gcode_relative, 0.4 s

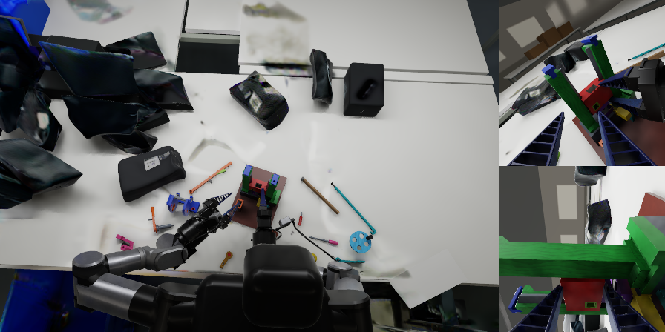R 423 -13 115, 100 -2 0, 0 -2 -100, 50. L 371 96 187, 69 -72 -11, -68 -58 -45, 45. Camera 55 48 1298, 38 0 -93, 4 -100 2

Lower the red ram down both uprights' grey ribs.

T1 G91 G1 X-0.2 Y-0.3 Z-0.9 A0.0 B0.0 C0.0 S7.6
T2 G91 G1 X0.0 Y0.0 Z0.0 A0.0 B0.0 C0.0 S45.9
